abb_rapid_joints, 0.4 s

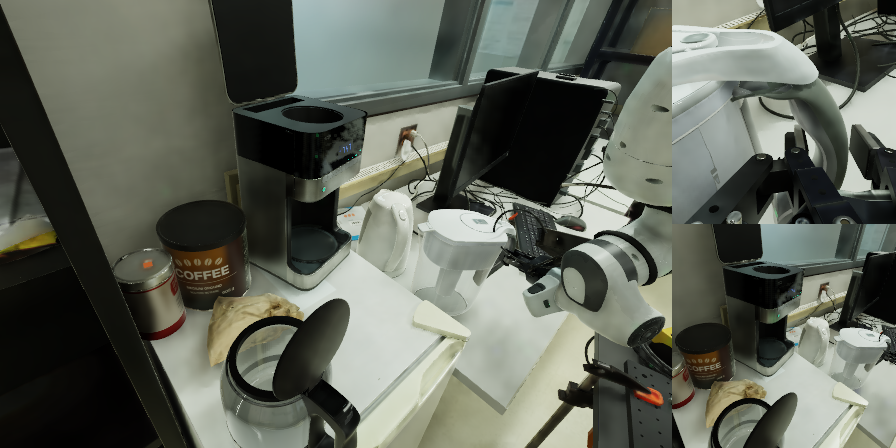R joints 19 42 -34 -149 -153 112 36, 435 -296 36, 69 -67 -26, -72 -66 -20, 37. Camera 430 520 523, 46 -70 -55, -80 -59 8
MoveAbsJ [18.5,41.8,-33.6,-149.1,-152.7,112.0,35.8], vmax, fine, tool0;
g_MoveTo 37.5;

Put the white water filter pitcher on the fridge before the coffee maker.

MoveAbsJ [19.0,41.9,-34.2,-148.9,-153.3,112.4,36.9], vmax, fine, tool0;
g_MoveTo 37.1;
